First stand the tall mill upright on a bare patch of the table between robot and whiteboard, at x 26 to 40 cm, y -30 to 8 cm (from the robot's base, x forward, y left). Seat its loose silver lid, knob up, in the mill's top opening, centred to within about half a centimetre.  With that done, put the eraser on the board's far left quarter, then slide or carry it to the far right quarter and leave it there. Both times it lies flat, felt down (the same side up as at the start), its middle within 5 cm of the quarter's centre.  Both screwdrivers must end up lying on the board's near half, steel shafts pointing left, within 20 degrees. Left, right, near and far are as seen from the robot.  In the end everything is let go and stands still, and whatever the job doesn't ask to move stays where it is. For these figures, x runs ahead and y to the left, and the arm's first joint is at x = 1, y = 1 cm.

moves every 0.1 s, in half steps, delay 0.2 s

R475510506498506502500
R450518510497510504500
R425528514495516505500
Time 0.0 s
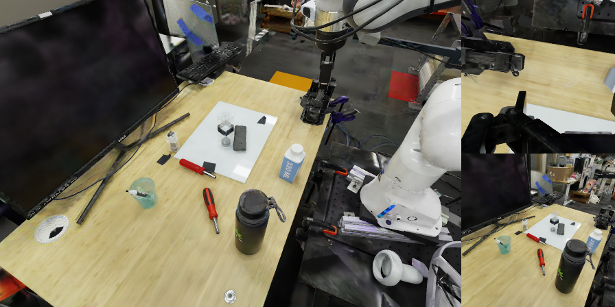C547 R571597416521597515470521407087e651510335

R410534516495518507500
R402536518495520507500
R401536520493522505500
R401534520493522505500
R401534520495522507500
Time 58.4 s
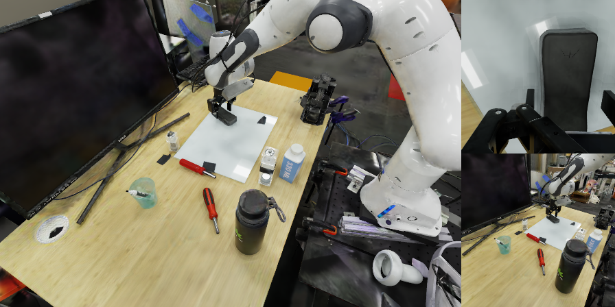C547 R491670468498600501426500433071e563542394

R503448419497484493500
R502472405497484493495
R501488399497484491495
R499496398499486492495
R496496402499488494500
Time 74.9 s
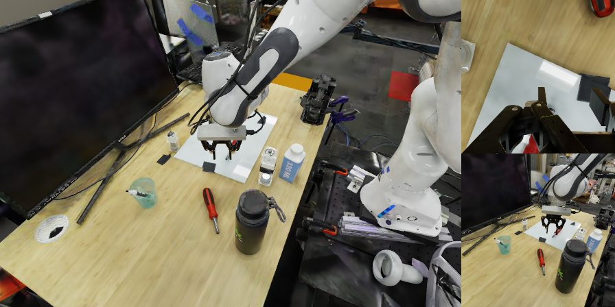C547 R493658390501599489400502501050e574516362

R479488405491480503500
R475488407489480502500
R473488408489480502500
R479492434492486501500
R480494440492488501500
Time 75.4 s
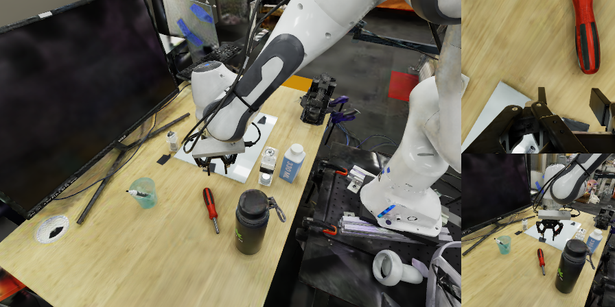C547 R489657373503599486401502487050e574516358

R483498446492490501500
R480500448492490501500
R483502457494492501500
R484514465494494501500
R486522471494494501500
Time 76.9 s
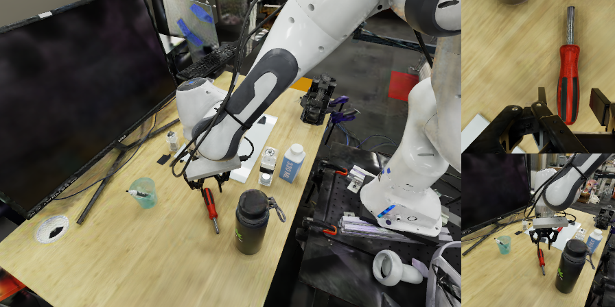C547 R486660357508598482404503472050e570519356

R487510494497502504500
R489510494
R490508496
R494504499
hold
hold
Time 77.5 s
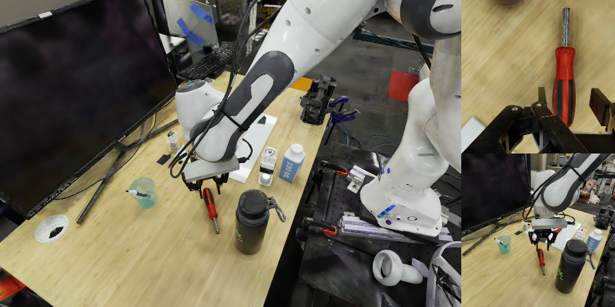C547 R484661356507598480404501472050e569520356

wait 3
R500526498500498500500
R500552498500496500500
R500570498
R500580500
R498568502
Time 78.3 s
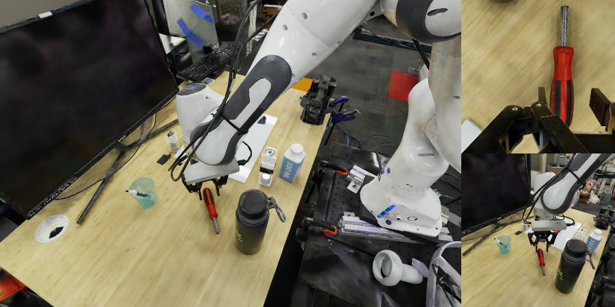C547 R484664356506598480404500472050e567521356

R495554503
R493530503
R494514501
R494504501
R496500499
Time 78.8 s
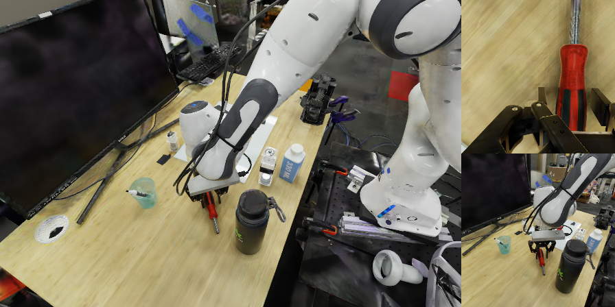C547 R485675356507598481404501471050e561527356

R498500500498500500460
R500500500498500500460
R500500502498500500460
R502502502500500500463
R502502500500500500469
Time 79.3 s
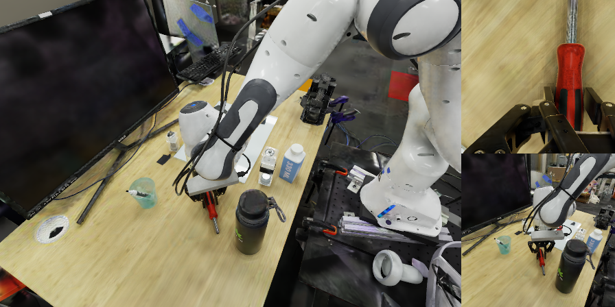C547 R484675356506598480404500471034e561527356

R502500500500500500469
R504474503500506500469
R503446505500512500490
R516430523500518500490
R530420541500524498490
R553434559501526496490
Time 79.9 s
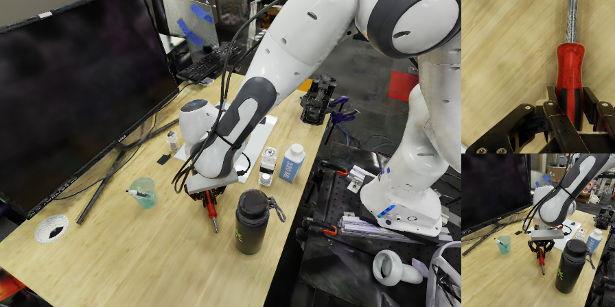C547 R483674357505598480404499473031e562526357

R570450568499528496490
R577466572499528494490
R580474570499528496490
R576476569501526496490
R572476569500524498490
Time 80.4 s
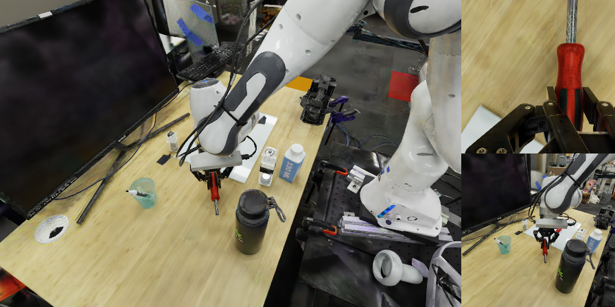C547 R488667369502598479401499487031e568521360

R568476568500524500490
R564476569500524500490
R563478571502524502490
R563478571502524502490
R563478571502522502490
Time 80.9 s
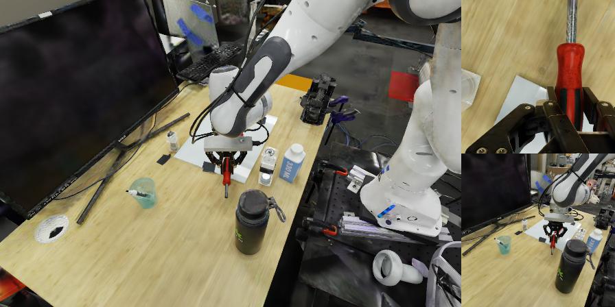C547 R498666384501598478400502502031e572518364

R562478569502522502490
R559478571502522502490
R560478569502522502490
R560478569502522502490
R560478569502522502490
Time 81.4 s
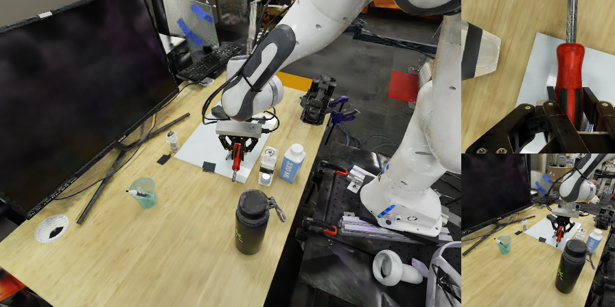C547 R508666399498598479401502517031e576516368

R556484566502522502490
R553488561502522502490
R540490541502516502490
R532502528502514502490
R523510518502512502490
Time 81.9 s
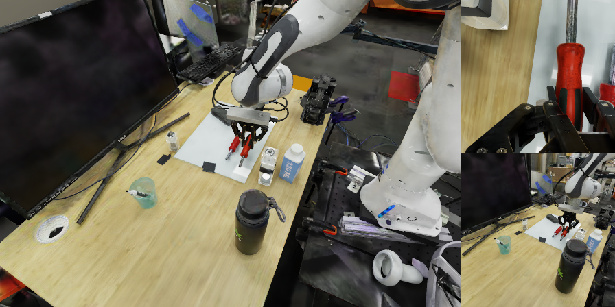C547 R517666413495598479405502531031e578516372

R518514513502508502490
R514520511504508501490
R513522508504506501490
R509520506502506500490
R508518501
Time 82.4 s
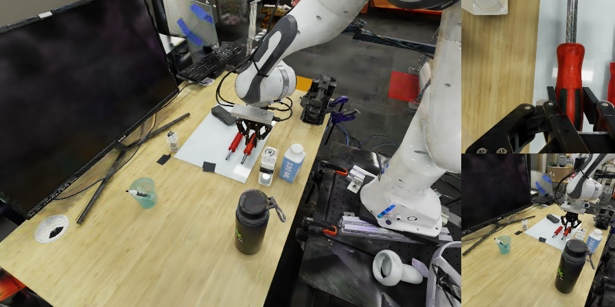C547 R520668417493598480407501537031e578517374

R504514503502506500490
R502510502
R500510502
R498510502
R498506502
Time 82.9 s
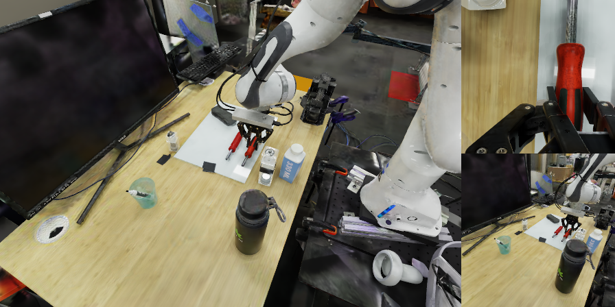C547 R522672417493598480408502540031e576519376

R497502504
R495498503
R495496505
R495496503
R498496502
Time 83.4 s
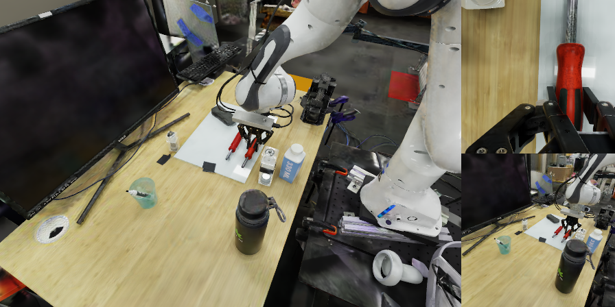C547 R522674417493598480408502540031e575519376

hold
hold
hold
R500498500500500502521
R500496500500500502521
R500496500500500500521
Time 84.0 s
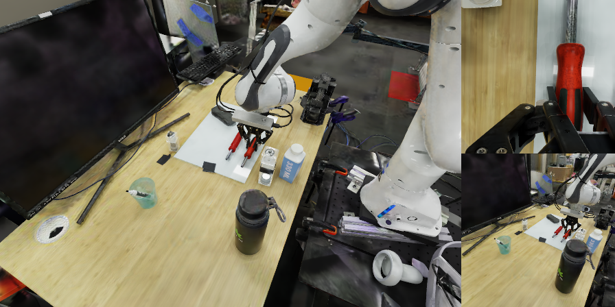C547 R521674418493598481408501540031e575519376

R502498498500500500515
R503498496500500500506
R503498496
R503498496
R503498496
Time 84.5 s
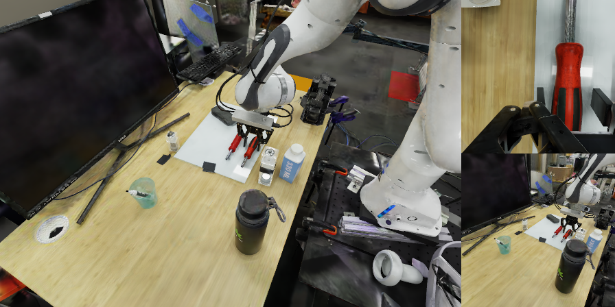C547 R521674418492598481408500540052e575519376

R503498496
R505500497
R505500497
R505500497
R504500499
hold
R502470500
R500440500
R500414500
R505398497
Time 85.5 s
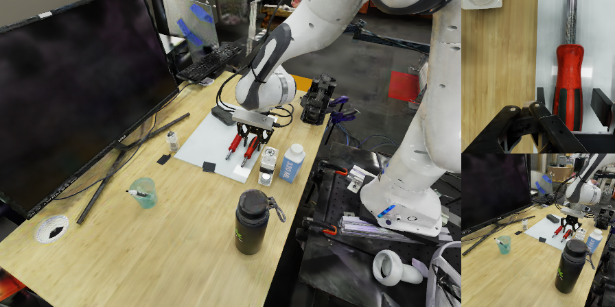C547 R521672418491598481408500540052e576518375

R508392491
R510392489497502495500
R512424488497502495500
R514456490497504493500
R514484490497504493500
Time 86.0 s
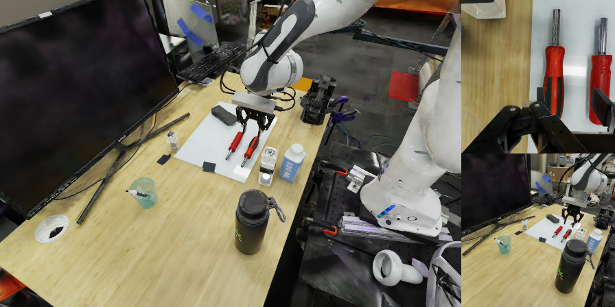C547 R519655419490598482408497539052e587511371

R513500494497502491500
R511504496497502491500
R508502499497502491500
R504500501
hold
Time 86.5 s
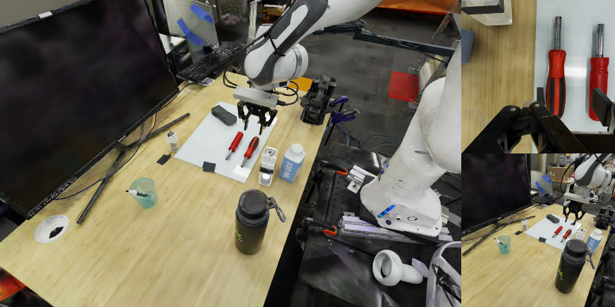C547 R521651417490598481408498540052e591509369

R495498505
R493498505
R493500505
R495502503
R497504504
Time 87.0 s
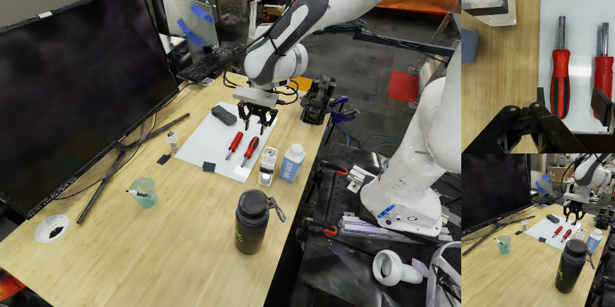C547 R522651417492598481409501541052e591509369

R500504502
R500504502
hold
hold
hold
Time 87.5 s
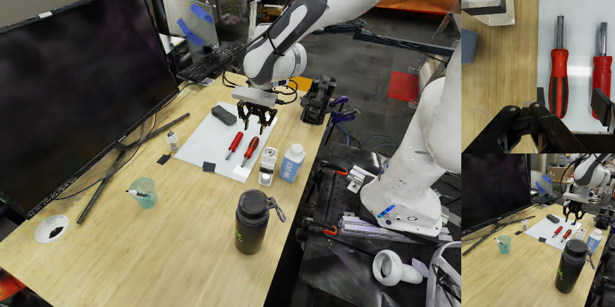C547 R521651418492598481409501541052e590509369

hold
hold
hold
hold
hold
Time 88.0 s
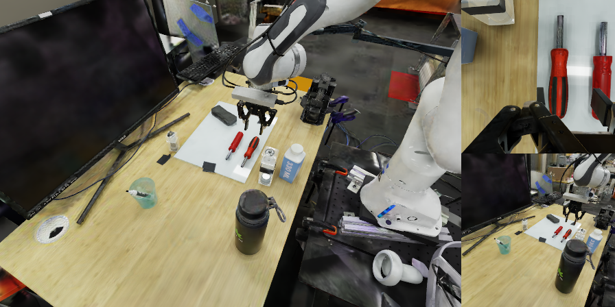C547 R521651418493598481409501541052e590509369

hold
hold
hold
hold
hold
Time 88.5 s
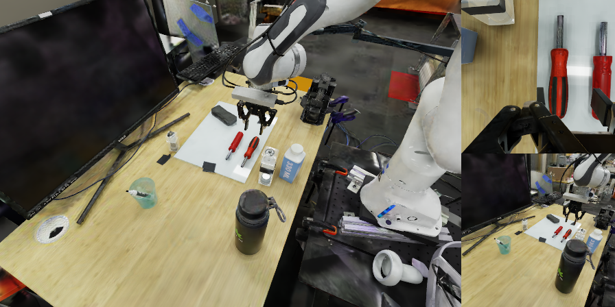C547 R521651418493598481409501541052e590509369

hold
hold
hold
hold
hold
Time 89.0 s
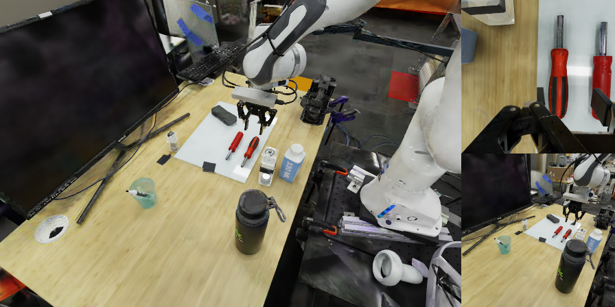C547 R521651418493598481409501541052e590509369

done
